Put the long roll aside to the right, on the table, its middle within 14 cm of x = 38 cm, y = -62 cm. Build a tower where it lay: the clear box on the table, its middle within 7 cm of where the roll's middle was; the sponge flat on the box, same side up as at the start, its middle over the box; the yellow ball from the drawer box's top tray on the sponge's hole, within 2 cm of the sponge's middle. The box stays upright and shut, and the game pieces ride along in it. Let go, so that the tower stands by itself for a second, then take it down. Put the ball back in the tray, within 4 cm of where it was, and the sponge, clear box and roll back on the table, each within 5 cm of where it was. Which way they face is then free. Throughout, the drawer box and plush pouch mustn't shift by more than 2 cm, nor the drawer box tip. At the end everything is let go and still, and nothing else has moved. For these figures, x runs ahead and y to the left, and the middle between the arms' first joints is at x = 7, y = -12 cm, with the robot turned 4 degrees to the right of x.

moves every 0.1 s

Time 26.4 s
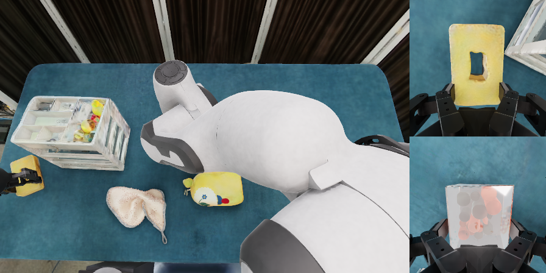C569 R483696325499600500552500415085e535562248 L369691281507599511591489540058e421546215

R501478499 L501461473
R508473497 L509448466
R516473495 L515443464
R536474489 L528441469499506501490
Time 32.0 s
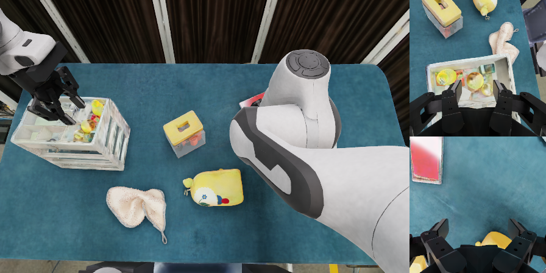C569 R542673313500600500552500415085e552546214 L420646318530591471482476405046e425547226

L499502501
hold
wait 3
L502506499
L504511497
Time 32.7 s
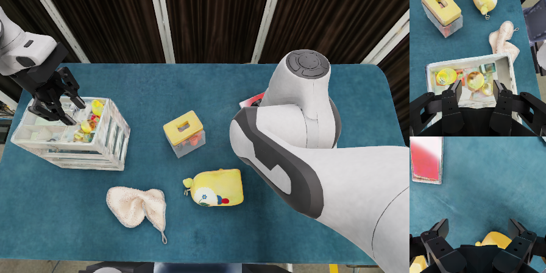C569 R542673313500600500552500415085e552546214 L420648318530591471482476405046e425547227

L506516496
L506517496
L505514497
L505512496
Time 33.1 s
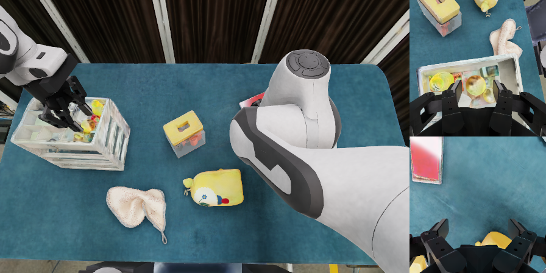C569 R542673313500600500552500415085e552546214 L422654316529591471482476405046e426547227

L504509497
L504507498
L502504499
L502502499
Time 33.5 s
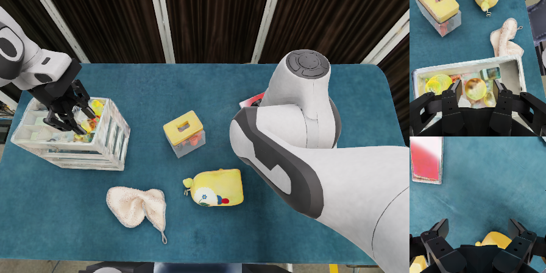C569 R542673313500600500552500415085e552546214 L423656315529591471482476405046e426547227

L501502499500500499460
L501502499500500499460
L501501500500500500460
L501500500500500500466
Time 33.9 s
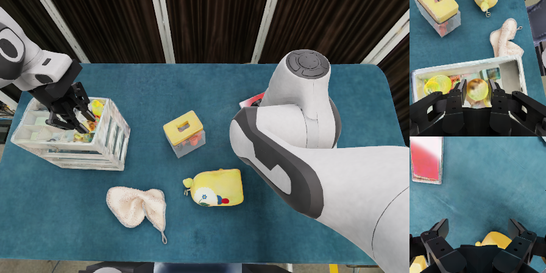C569 R542673313500600500552500415085e552546214 L423657315530591471482476405032e426547227

L501500500500500500469
L500500500500500500469
L500498500500500500469
L500496500
L500489500
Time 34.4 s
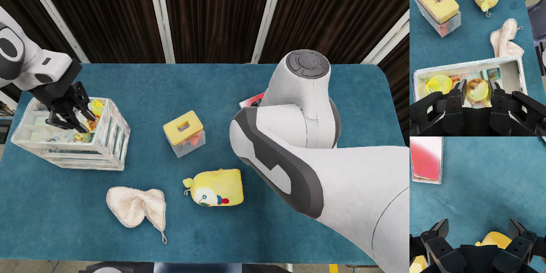C569 R542673313500600500552500415085e552546214 L423656316530591471481476405032e426547227

L500483499
L500474499
L499469499
L501476499
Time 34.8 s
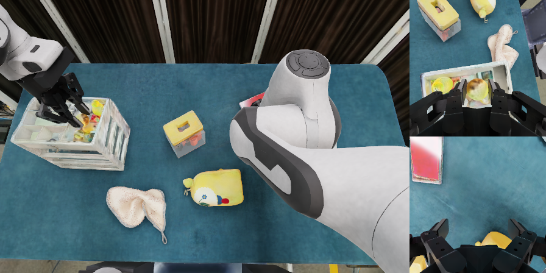C569 R542673313500600500552500415085e552546214 L424646316530591472482476405032e426546223

L504486500
L504498499
hold
hold
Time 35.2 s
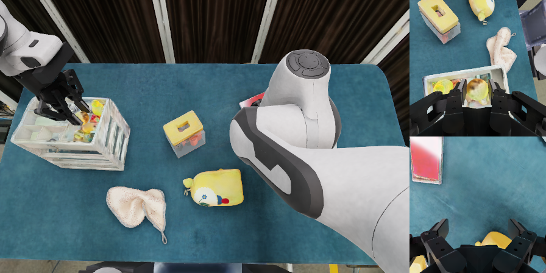C569 R542673313500600500552500415085e552546214 L425644316530591471481476405032e427546222

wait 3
L505498501
L512496502501500501490
L530495504503501503490
L544496505506502505490
L557508507510503509490
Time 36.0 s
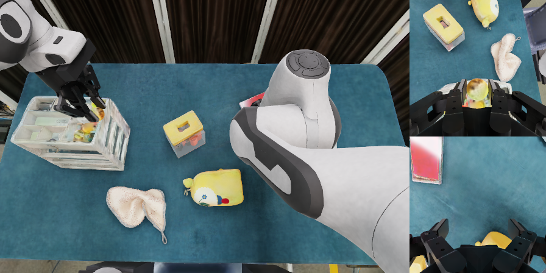C569 R542673313500600500552500415085e552546214 L438642318524594476480480404032e429546219

L560519509512504512490
L559531509514504513490
L557534509514504512490
L553536510512504510490
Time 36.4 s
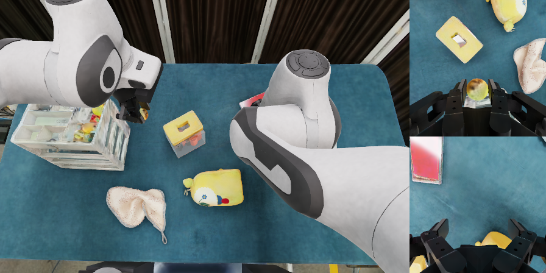C569 R542673313500600500552500415085e552546214 L463654321506600493476495403032e434546218

L554537510510503509490
L548533510506501505490
L541528508
L524517507
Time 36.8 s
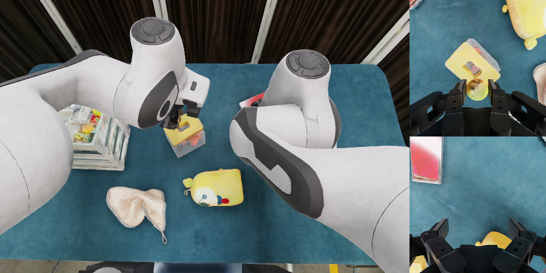C569 R542673313500600500552500415085e552546214 L482667324500600500474500403032e438548228

L515511506
L506505502
L502501501
hold
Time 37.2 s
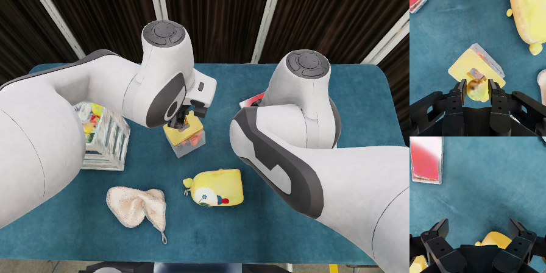C569 R542673313500600500552500415085e552546214 L485668325500600500474500403032e439549232

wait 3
L500508501
L500515502
L499524502
L499526501
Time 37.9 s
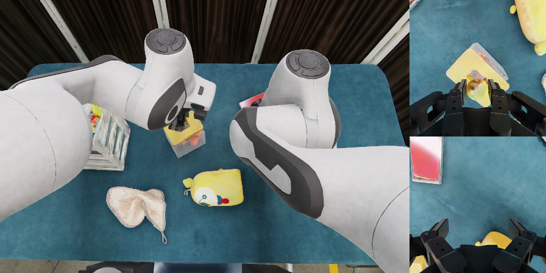C569 R542673313500600500552500415085e552546214 L484675326500600500474500403032e439550235

L500520500
L501514500
L501507501500500500521
L500505500500500500521
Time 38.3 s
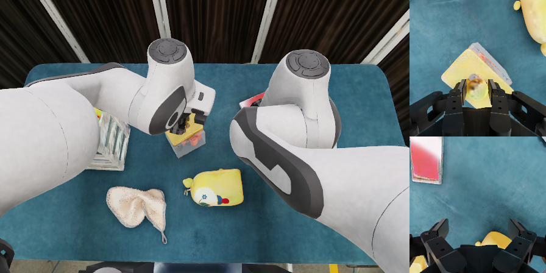C569 R542673313500600500552500415085e552546214 L484680326500600500474500403035e440552239

L500503500500500500521
L500501500500500500513
L500500500500500500505
hold
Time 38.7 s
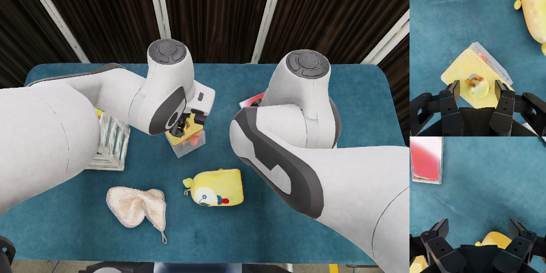C569 R542673313500600500552500415085e552546214 L484681326500600500474500403052e440552239

L501497500
L501495500
L500487500
L500481499
L500479498
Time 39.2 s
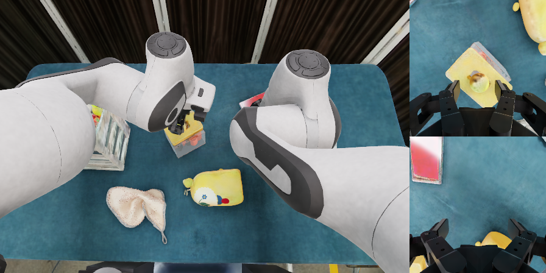C569 R542673313500600500552500415085e552546214 L484675326500600500474500403052e439551236

L501482498
L501492498
L501498499
hold
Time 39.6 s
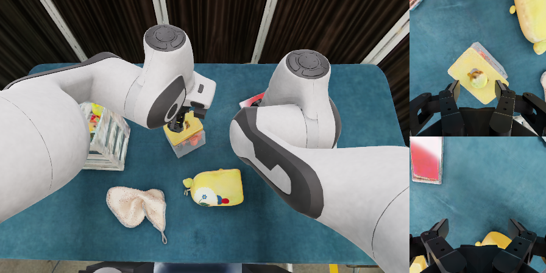C569 R542673313500600500552500415085e552546214 L484672326500600500474500403052e439550234

hold
hold
hold
hold
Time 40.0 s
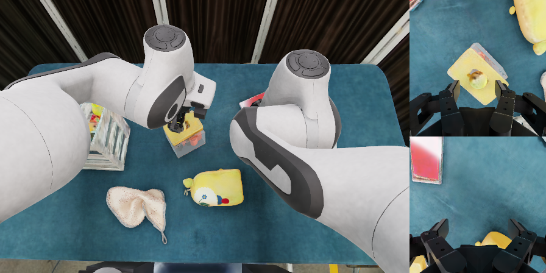C569 R542673313500600500552500415085e552546214 L485672326500600500474500403052e439550234

hold
L500505500
L500510500
L501518500
L500520500
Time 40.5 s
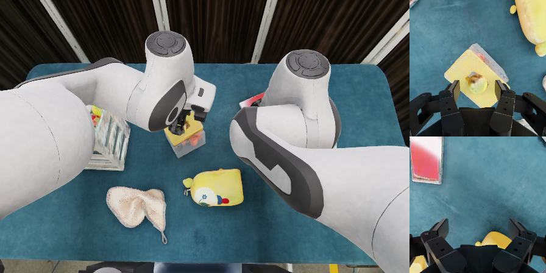C569 R542673313500600500552500415085e552546214 L485677325500600499474499403052e439551236

L500517500
L500512500
L500506501501500501460
L500505501501500501460
